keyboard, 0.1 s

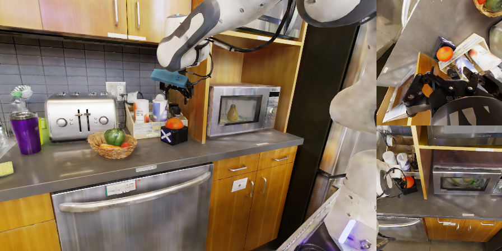R -46 136 845, 0 88 48, -93 -17 31, 86. Camera 349, 1 28 96, 100 -5 0

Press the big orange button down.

> a1 f1
